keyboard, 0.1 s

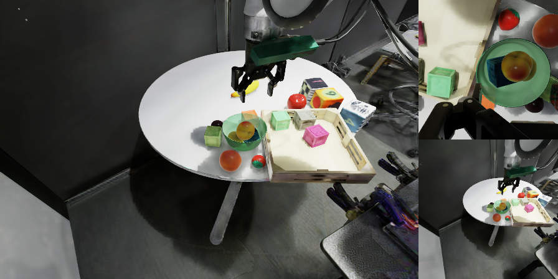R 108 341 495, 0 100 -2, -96 -1 -26, 81. Camera 556, -6 71 70, 100 8 0

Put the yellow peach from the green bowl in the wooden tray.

> a3 f6 w2 x1
